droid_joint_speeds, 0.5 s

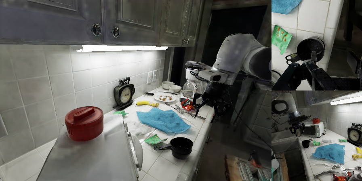R joints 15 -56 -27 -162 -20 117 -81, 314 -57 190, 15 7 -99, -99 6 -15, 57. Camera 379 532 489, 39 -86 -34, -90 -43 4

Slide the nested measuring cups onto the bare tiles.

[0.20, 0.18, -0.34, -0.23, -0.35, 0.46, -0.48, 0.39]
